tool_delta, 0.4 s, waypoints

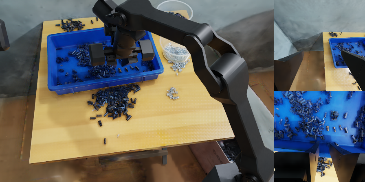R -52 610 517, -18 97 17, 96 13 25, 20. L -361 401 420, -11 62 78, 99 0 14, 85. Camera 696, 1 83 56, 100 -1 0

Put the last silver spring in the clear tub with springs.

R393471475490486547499 L500500500500500500500
